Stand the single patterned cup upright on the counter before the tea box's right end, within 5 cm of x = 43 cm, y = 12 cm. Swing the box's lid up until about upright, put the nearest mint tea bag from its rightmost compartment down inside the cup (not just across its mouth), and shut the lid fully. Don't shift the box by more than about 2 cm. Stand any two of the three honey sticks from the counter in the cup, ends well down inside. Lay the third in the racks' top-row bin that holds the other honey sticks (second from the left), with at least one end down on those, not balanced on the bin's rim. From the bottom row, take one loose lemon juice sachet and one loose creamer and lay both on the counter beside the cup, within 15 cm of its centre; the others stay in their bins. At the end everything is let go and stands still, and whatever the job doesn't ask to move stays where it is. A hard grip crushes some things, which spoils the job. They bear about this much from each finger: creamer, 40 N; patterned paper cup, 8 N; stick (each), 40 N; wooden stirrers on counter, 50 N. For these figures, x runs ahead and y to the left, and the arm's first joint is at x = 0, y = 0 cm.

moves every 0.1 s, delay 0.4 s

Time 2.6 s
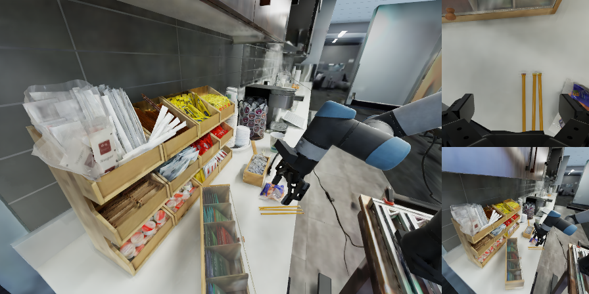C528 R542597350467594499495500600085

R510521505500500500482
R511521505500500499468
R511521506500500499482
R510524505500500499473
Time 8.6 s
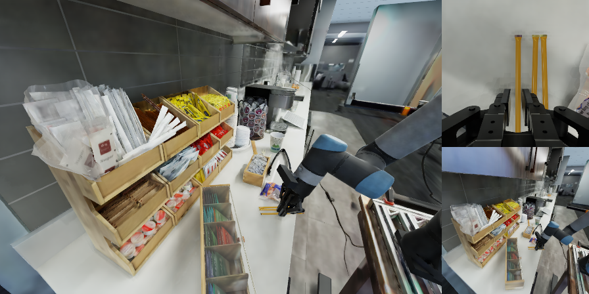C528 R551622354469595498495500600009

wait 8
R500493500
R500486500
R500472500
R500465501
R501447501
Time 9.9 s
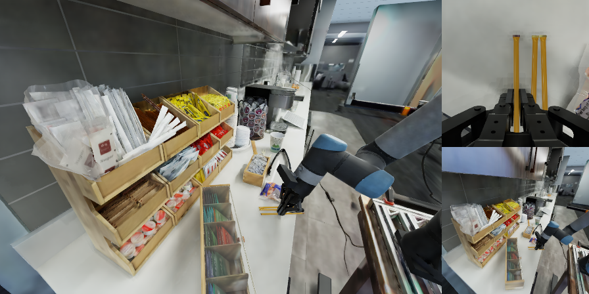C528 R551622354469595498495500600006

R501436501
R491425504502502505494
R480425506502504508494
R463429509502508513494
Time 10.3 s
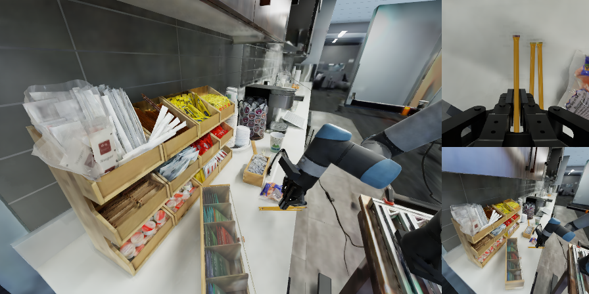C528 R551612354470595498495501600006

R453435509502509515494
R445440510503510517494
R444441510503510518494
R443441510503511518494
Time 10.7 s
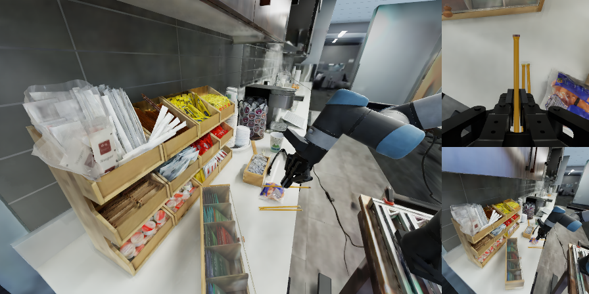C528 R547587355464593500498499600006

R443442510502511518494
R443442510502511518494
R444443511502510518494
R449447510503510516494
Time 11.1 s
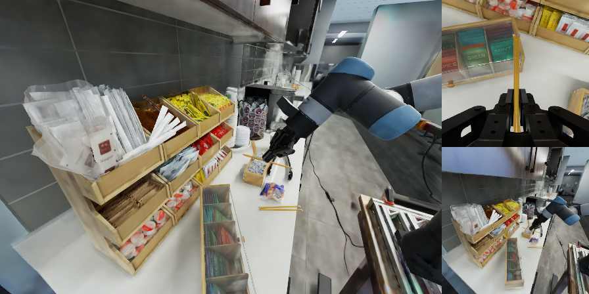C528 R527565359445583509511497599006

R453452509503509514494
R467466506502506510494
R478477504501504507494
R491491502500502503494
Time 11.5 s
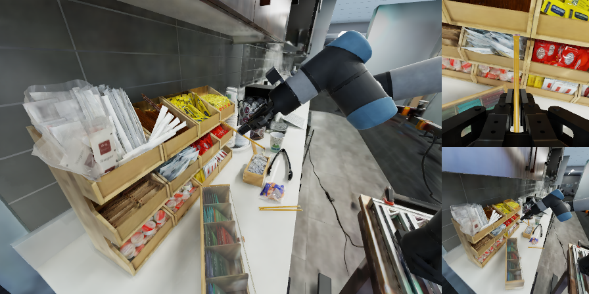C528 R507544362430569520525498597006

R496496501
hold
hold
hold
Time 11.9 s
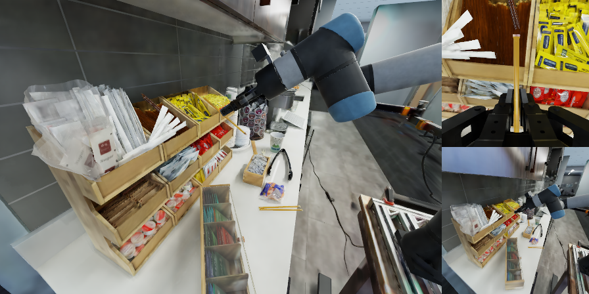C528 R496532364424559526532500595006

R493499502501499500494
R487498504
R472497507500497501494
R462496508500495501494
R453496510500494501494
R452495509500494500494
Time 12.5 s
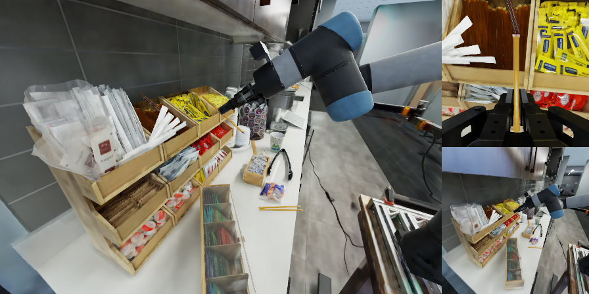C528 R494531364424559527533500595006

R451496510500494500494
R450496509500493500494
R450496510500493500494
R450496510500494500494
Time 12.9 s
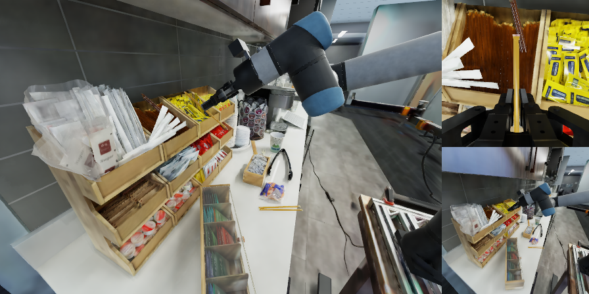C528 R481530368422558522527500596006

R456499509500495500494
R462502507500496500494
R477510503500497498494
R486516501500498497494
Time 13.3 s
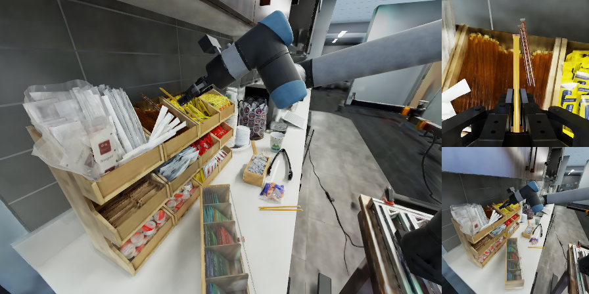C528 R463528371420558516520500598006

R495521500500499496494
R496521500499500497494
R497519500499500497494
R498518499499500497494
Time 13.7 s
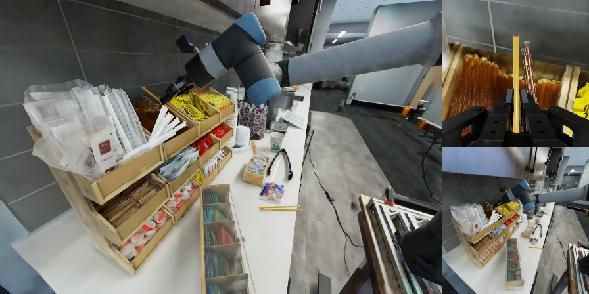C528 R451529374420558513515500599006

R499512500500499498514
R499507499500500499510
R499504500500500499510
R500503500
